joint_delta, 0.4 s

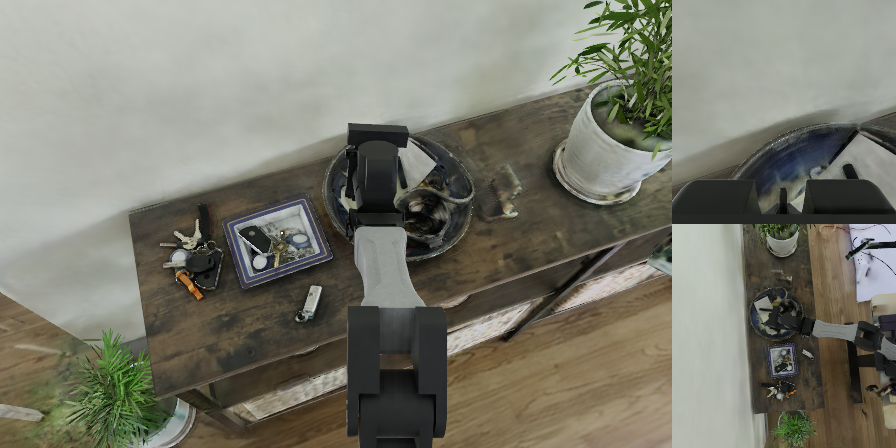R joints -19 139 104 11 -3 4, 624 -207 50, 88 -25 -41, -31 -95 -8, 6. Camera 152 3 757, 47 -16 -87, -32 -95 0

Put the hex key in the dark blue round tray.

R503497496498502501518
